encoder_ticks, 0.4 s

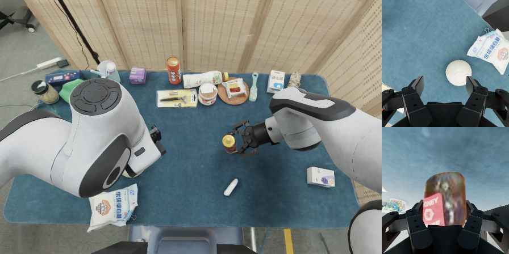R joints -33 21 23 -130 46 119 -18, 467 -187 109, -11 77 -63, -96 -25 -12, 58. L joints -18 -26 -4 -146 0 121 74, 374 107 287, 2 2 -100, -64 77 0, 66. Camera 216 -37 864, 39 1 -92, 3 -100 0
1671,2285,2305,567,2573,3404,1842,58,1846,1756,2006,384,2052,3428,2886,66

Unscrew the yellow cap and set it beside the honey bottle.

1695,2402,2338,585,2669,3366,1864,18,1760,1961,1991,535,2046,3470,3170,66
